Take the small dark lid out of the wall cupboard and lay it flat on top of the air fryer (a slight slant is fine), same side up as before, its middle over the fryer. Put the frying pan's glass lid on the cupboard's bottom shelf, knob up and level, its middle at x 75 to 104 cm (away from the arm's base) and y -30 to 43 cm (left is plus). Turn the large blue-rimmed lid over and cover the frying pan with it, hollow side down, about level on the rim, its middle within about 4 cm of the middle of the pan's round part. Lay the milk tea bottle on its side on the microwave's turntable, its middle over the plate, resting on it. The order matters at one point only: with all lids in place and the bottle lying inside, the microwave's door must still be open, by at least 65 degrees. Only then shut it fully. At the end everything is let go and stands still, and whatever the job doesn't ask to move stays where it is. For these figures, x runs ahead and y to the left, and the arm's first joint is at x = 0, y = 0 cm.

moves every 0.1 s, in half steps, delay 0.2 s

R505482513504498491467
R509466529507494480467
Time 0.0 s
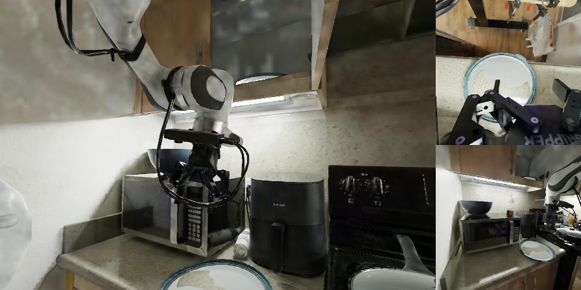C496 R489530376482598491409487540087e443428282

R521424560515488459470
R528388584520484441479
R530358603524480429489
R529346607525480424500
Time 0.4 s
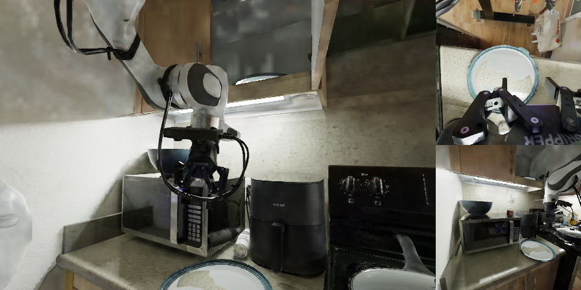C496 R491526381493600495407495536061e442428281

R531344608526480423500
R535348609527480424500
R540350605526480425500
R544348600525480424500
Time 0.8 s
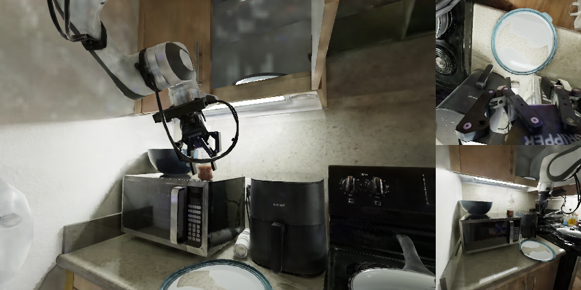C496 R495504397531595509407528525055e437429278

R546344590519480425500
R546340584515478424500
R545334574509478425500
R546330570506478426500
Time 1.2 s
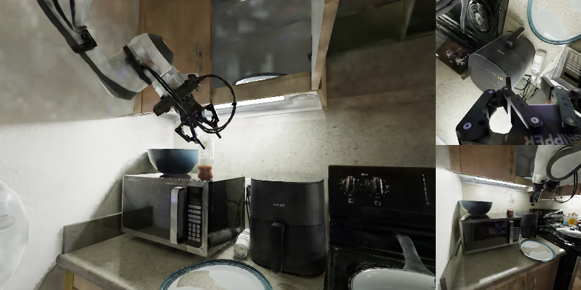C496 R501482412562574526422559519055e434429278

R547326558502476425500
R546322553497476424500
R545322544492476425500
R544320539489478426500
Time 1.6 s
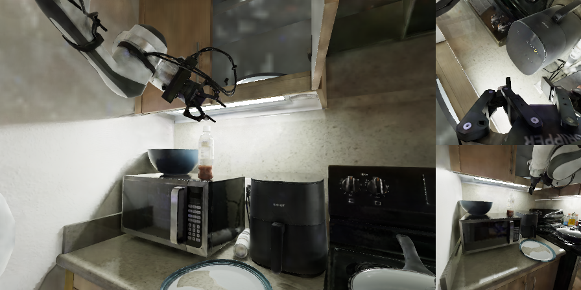C496 R507457420582544537449585512055e432429279

R538336532487480432500
R535352530487482439500
R526390526488486455500
R518422523490490466500
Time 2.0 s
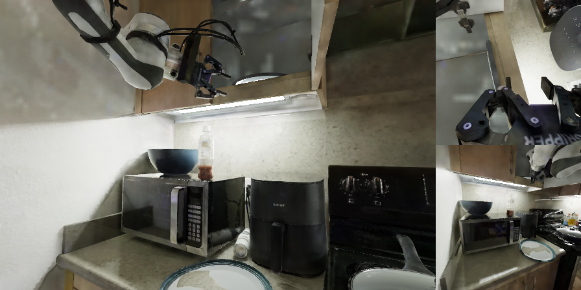C496 R512432424588514545482598505055e431429280

R513454519492492480500
R509474519495496489500
R507484515496496495500
R505486513
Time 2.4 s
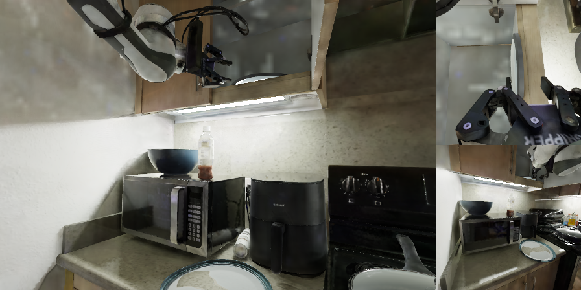C496 R515422426587501549498600501055e431429281

R506486512
R506488512
R507490510
R506494509
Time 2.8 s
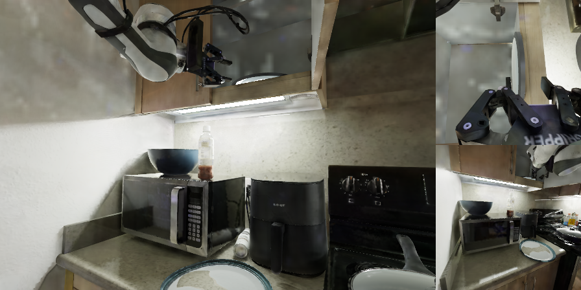C496 R515421426587501550499600500055e432429281

R503496507
R498498503
hold
R497500498
